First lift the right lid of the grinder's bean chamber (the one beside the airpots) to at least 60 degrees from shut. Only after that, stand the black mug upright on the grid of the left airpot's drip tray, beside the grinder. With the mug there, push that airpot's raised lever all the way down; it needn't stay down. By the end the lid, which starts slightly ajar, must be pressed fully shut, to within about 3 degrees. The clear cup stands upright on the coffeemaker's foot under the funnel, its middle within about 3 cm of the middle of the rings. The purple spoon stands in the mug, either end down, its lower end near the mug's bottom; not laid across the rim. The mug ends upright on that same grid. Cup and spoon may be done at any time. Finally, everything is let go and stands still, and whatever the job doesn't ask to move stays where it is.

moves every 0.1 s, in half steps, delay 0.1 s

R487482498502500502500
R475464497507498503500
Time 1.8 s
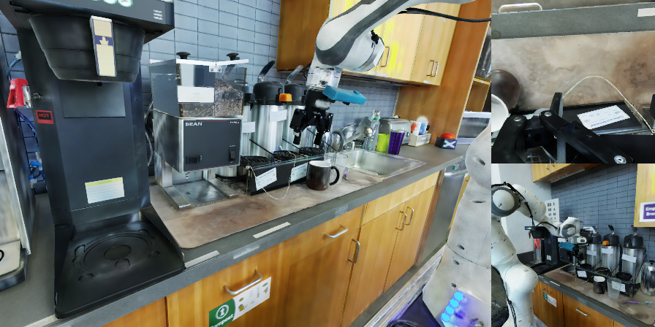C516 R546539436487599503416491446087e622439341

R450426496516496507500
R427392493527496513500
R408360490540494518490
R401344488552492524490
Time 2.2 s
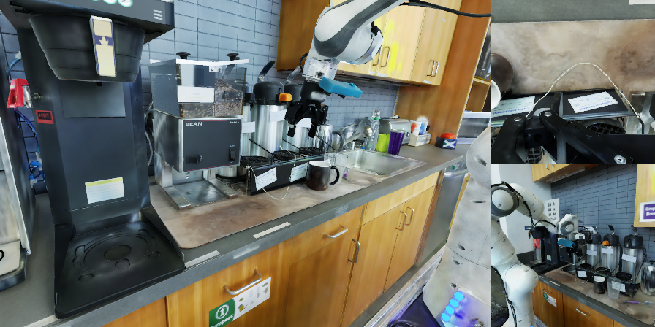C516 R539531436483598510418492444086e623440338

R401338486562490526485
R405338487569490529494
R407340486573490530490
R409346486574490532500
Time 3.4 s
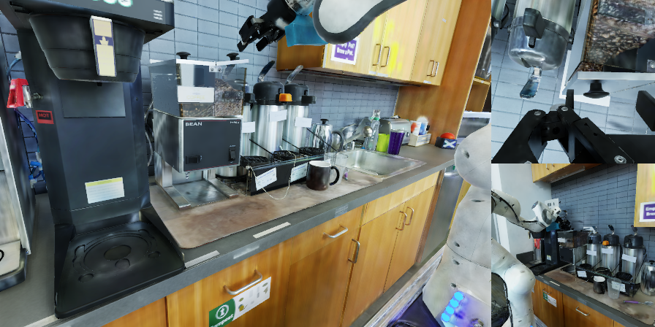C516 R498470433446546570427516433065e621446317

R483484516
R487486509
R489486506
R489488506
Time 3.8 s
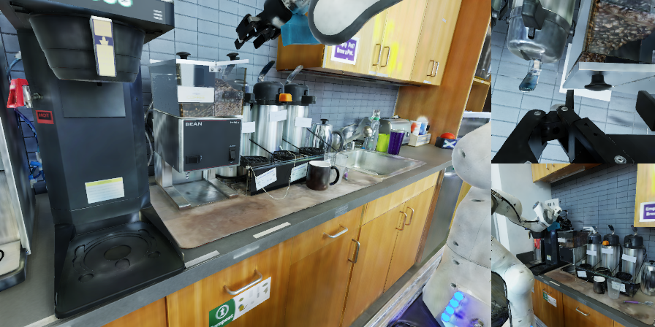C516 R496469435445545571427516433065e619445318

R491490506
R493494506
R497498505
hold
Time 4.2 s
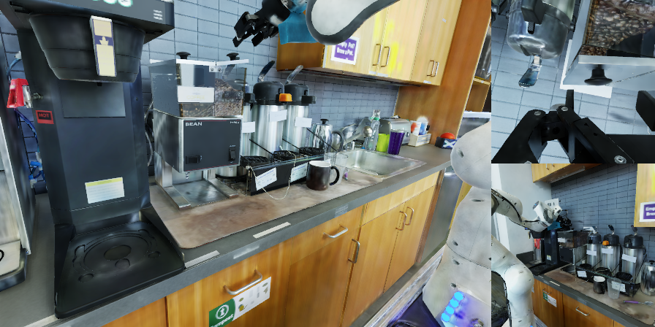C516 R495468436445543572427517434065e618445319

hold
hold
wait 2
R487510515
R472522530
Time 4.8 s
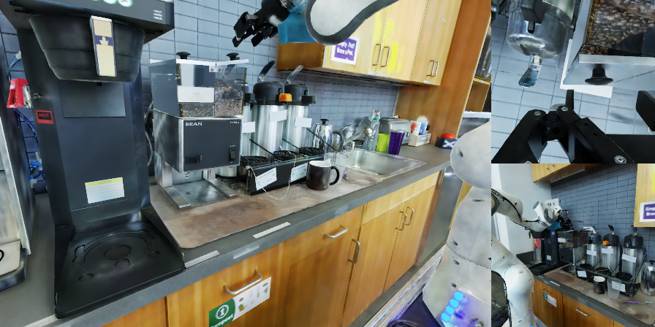C516 R494468436445543572427517434065e617445319

R459532547
R453536559
R454532556
R459524551
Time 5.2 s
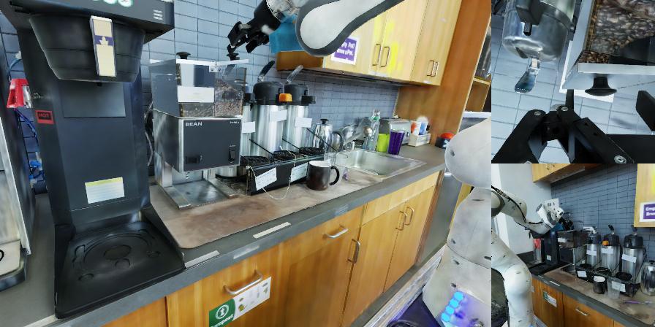C516 R490472441446543572427518434065e611443323

R472512532498500500493
R483502516500500500493
R491496504500500500490
R496494499500500500495
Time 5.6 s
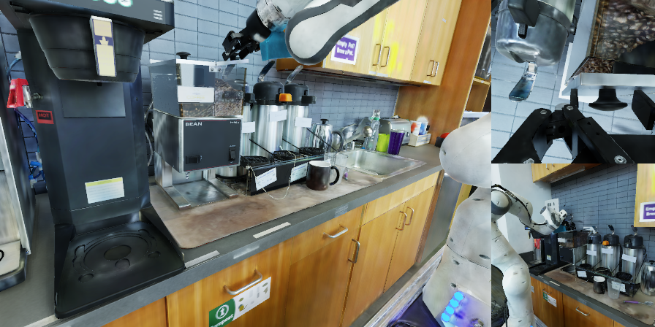C516 R486475447446544572427517434058e606442328

R498496498500500500460
R500500500500500500460
R500500500500500500460
R500502500500500500460
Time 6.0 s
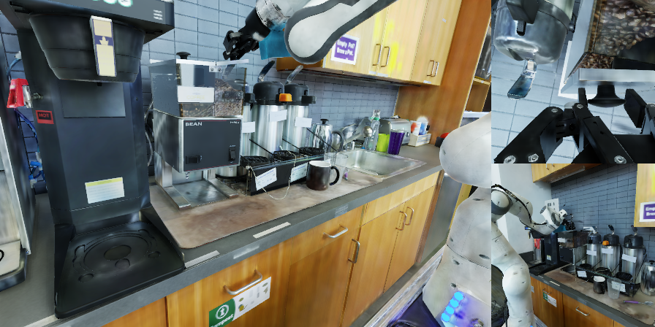C516 R486474447445543572427517434040e605442328

R500502500500500500464
R500502500500500500464
R500494498506500491464
R497488496513500483490
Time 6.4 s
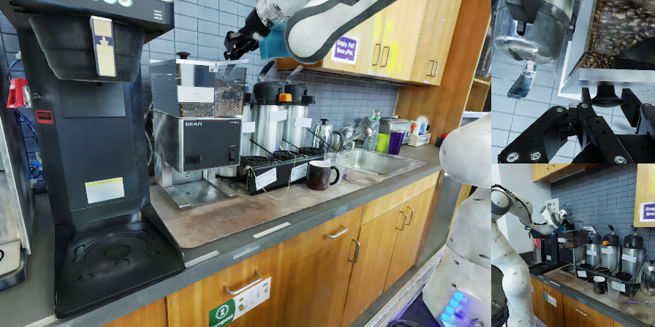C516 R486474447445543572427517434036e605442328

R490474492525502464490
R485464489535502450490
R478458484542502438490
R473456479547502431490
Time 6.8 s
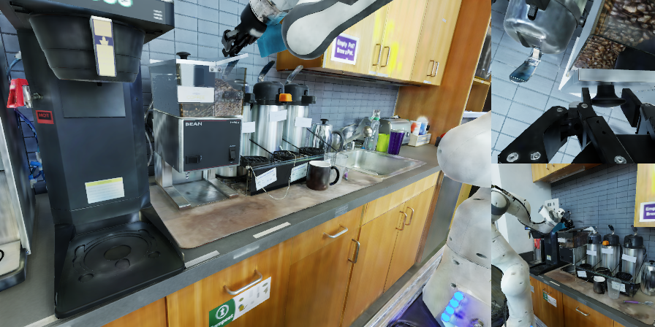C516 R485471446452542577431536437036e602443325

R469458476549502429490
R464462473550502426490
R461468469551502428490
R459472468549504429490
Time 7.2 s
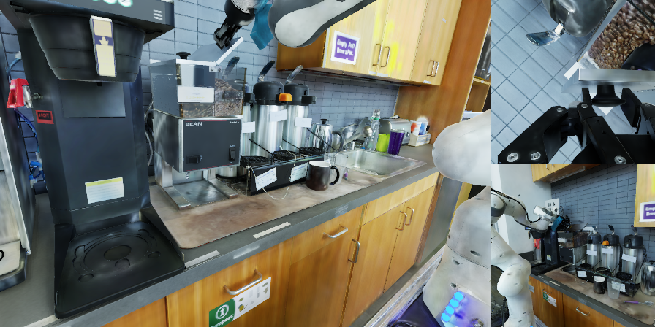C516 R480465442467536587449571451036e596446320

R461480471542504438490
R469486476534502448490
R478492484522502467490
R488496490511500482490
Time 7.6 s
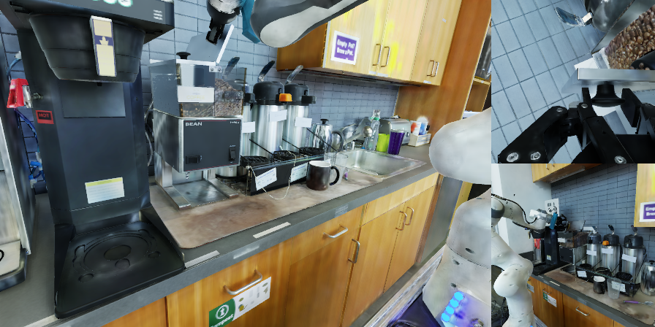C516 R475462439477525594473591469036e590450317

R493498493504500491490
R495498495503500493490
R497500496
R497500496
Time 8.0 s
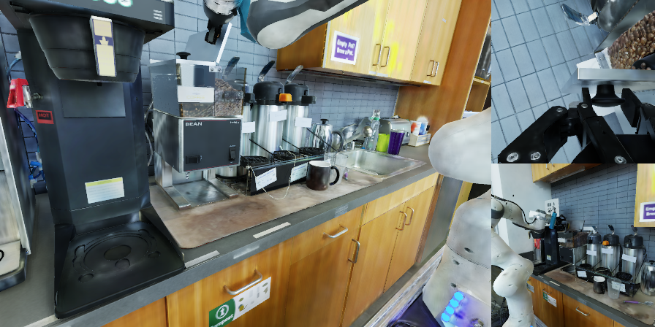C516 R474461438478523595477593472036e588451316

R497500496
hold
hold
hold
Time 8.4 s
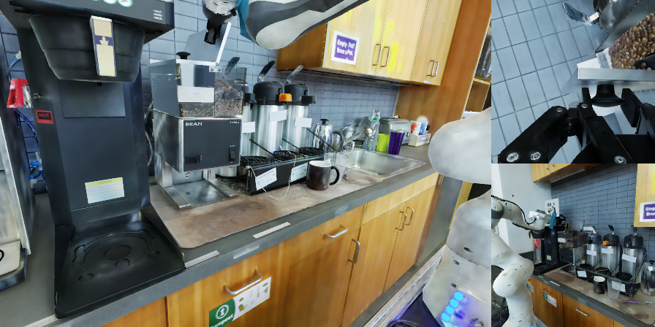C516 R474461438479522595478594473036e588451316

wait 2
R507502503492500510490
R512504508484500520490
R524510516473500538490
R533514522462498553490
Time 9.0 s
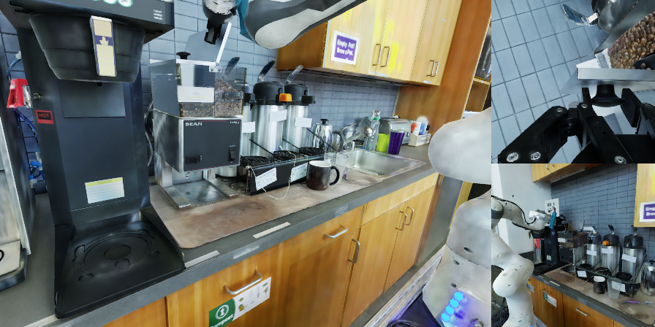C516 R474461438479524595476593471036e588451316

R538522527456496564490
R541528528451496569490
R538534527451496571490
R536538525451496571490
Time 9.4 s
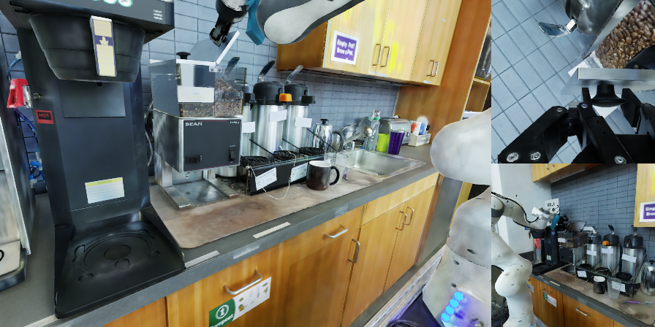C516 R479464442471535589453576455036e593448319

R531542522451496571490
R529546521451496571490
R524548518453496571490
R522550516453498569490
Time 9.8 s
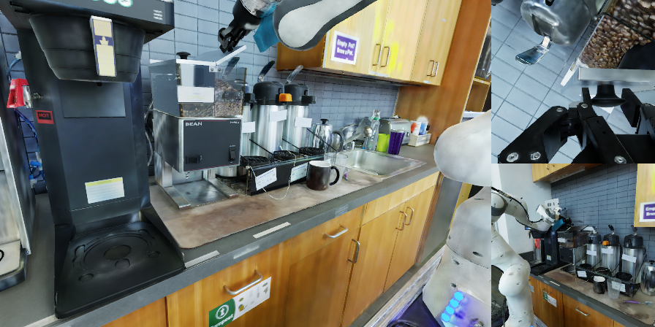C516 R484469445457543580434545440036e600444323

R517546511459498559490
R512542508464498552490
R507536507470498543490
R505530505475498536490
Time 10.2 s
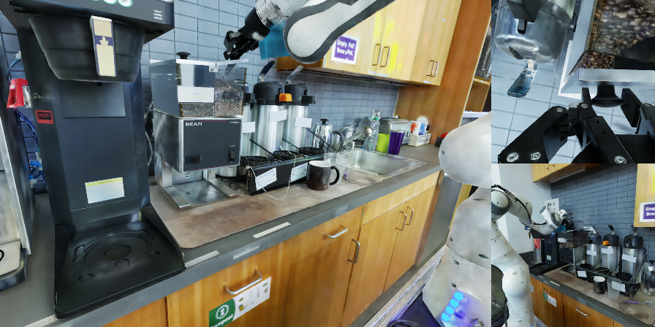C516 R486475447445543571426515434036e605442328

R505522503482500524490
R502516502487500517490
R502512502492500510490
R502510500492500510490
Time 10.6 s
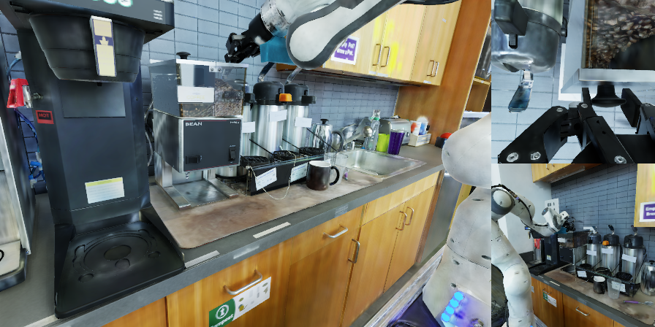C516 R486477447441542568426504433036e607441331

R502510500494500509490
R502510500494500509490
R502508500493500507490
R502506500495500505490
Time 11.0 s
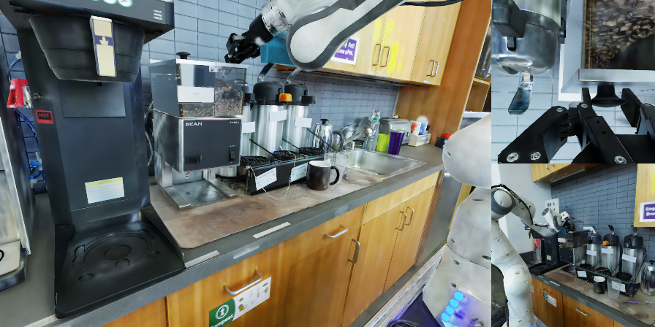C516 R486477447440542568426502433036e607441332

R502506500
R502506500
R502506500
R502506500
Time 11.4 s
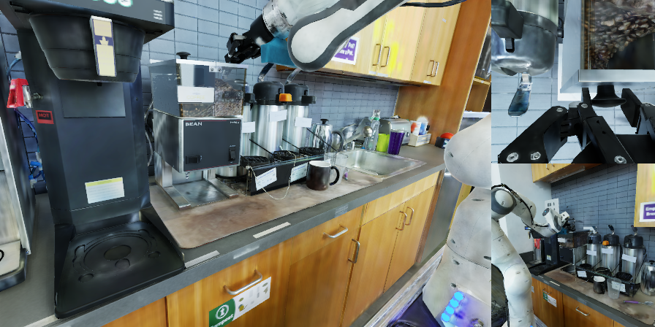C516 R486477447438541567426499433036e608441333

R502506500
R502506500
R502506500
R502506500
R502506500500500498525
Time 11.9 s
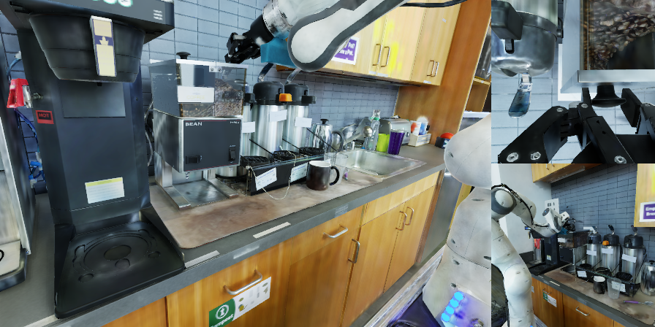C516 R486477447438541567426498433036e608441333

R502506500500500498525
R502506500500500498525
R500502500501500496518
R513494485501500496509
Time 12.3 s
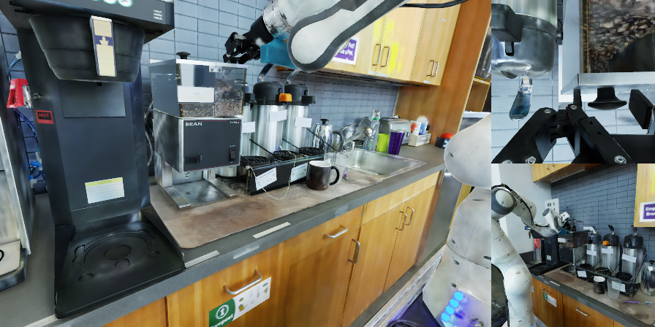C516 R486478447438542567426497433057e608441333

R527482470
R542474455
R553464442503500495500
R568474445503502493500
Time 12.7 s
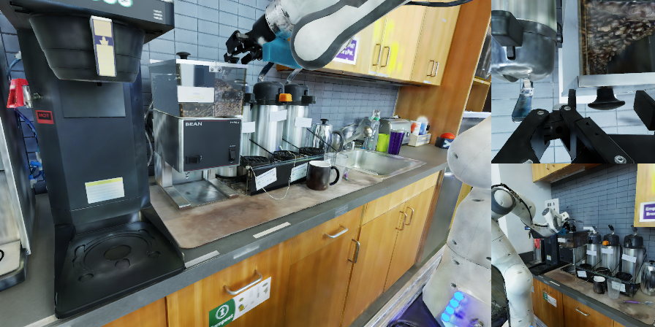C516 R488478445438543566426495433061e611441332

R581486455500504490500
R603526477495506487495
R622558495491508484495
R635588513486512480489
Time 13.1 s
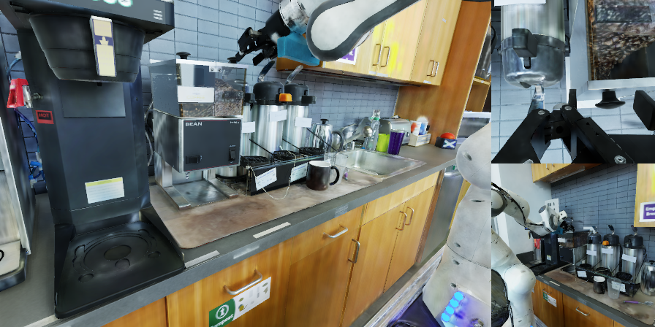C516 R498479441442548566423494436058e620442326

R641606522480514480493
R641612528475516477489
R637614531472518475494
R632612534470518475489
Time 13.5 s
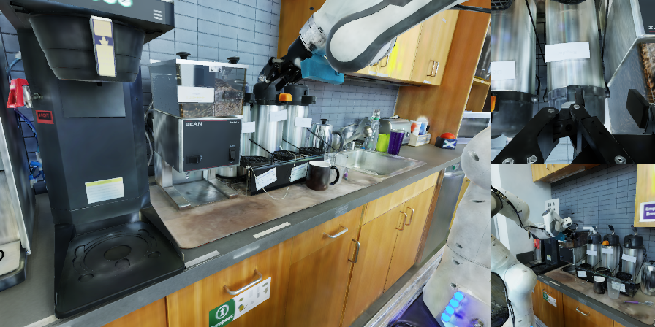C516 R519498446454562563417494445046e626444325

R628610537470518475494
R629610543470516475495
R627612552470516475500
R626616556473516477500
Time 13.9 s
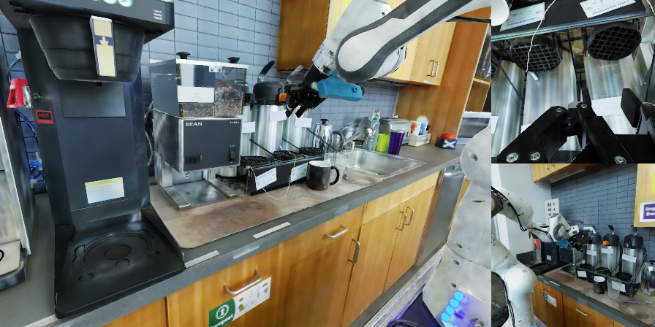C516 R538518451468578555410494456037e627443327

R623618561473514479500
R613616563478512480500
R605612562480508482500
R575590556487504486500
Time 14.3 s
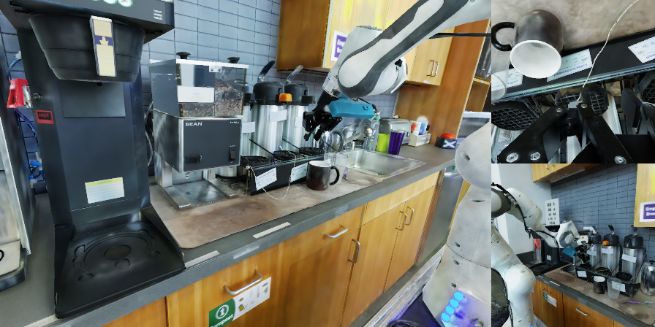C516 R557538457481588544406496467037e622441335

R550570553494500489500
R521532545501498494500
R508506537505496495500
R501486533507494496500
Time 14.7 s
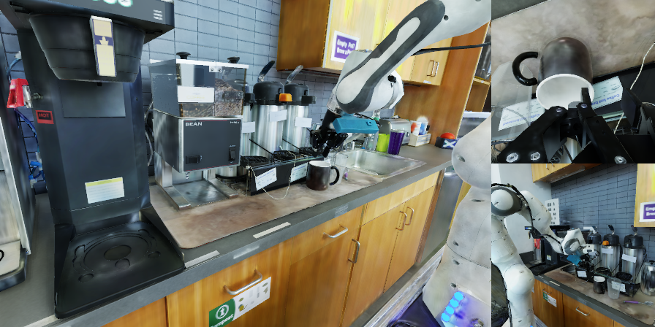C516 R565551461486592537404497471037e618439344

R500476529509494496500
R502474528509494496500
R501476526509494496500
R502480522507494496500
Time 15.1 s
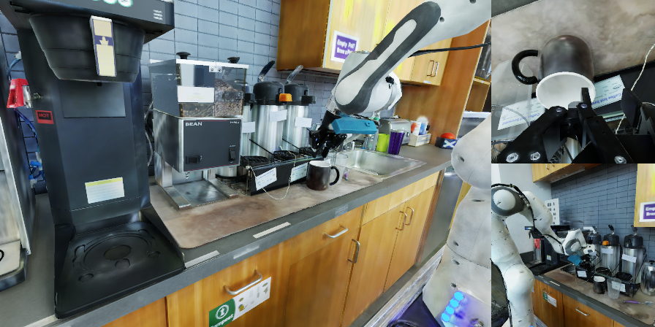C516 R565551462486591538405498470037e617439346

R501488514505494497500
R499494506
hold
hold
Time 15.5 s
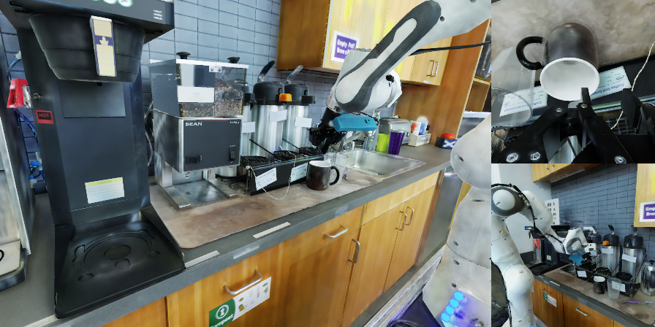C516 R565549465486591540405500468037e617439346

hold
hold
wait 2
R498526511
R492548522
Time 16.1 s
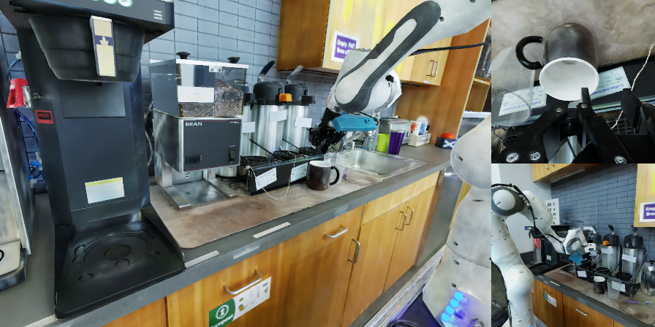C516 R565549465486590540405500467037e616439347

R490576533
R486594540
R486588540
R485578538
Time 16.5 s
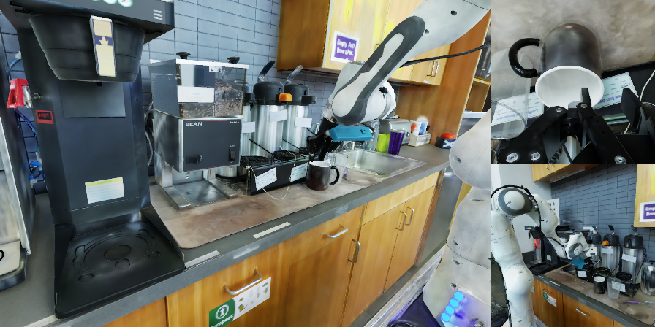C516 R564558468486590541406501466037e613439355

R484558534
R487544527
R489526518498506502495
R492512512498506502495
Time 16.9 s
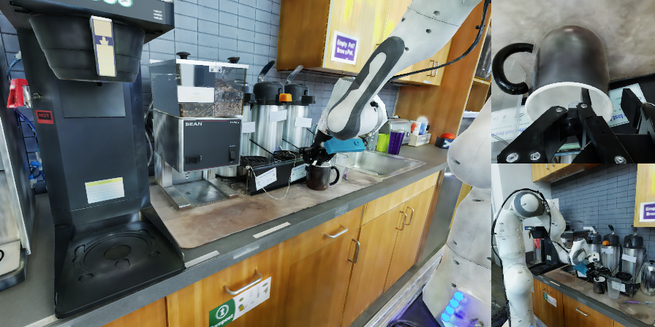C516 R563568472486591540406501466037e608440366

R495502507500506502492
R495496505
R496496503500504502468
R498496500498504502473
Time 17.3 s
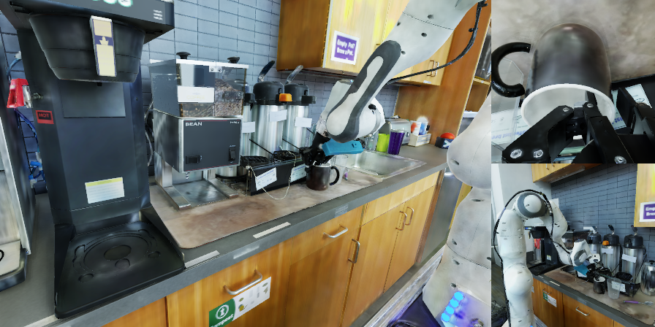C516 R562569473487591540406501466028e607441369

R498498500498504502473
R498498498498504502484
R500500498498502500492
R500500498498502500492
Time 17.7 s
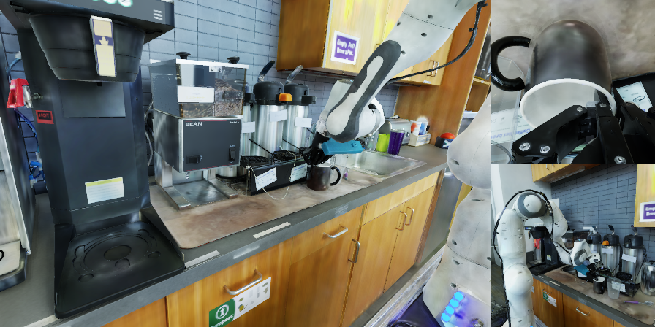C516 R562569474486590540405500467009e607441369

R492488491498502500492
R486476482
R484454481
R486430482
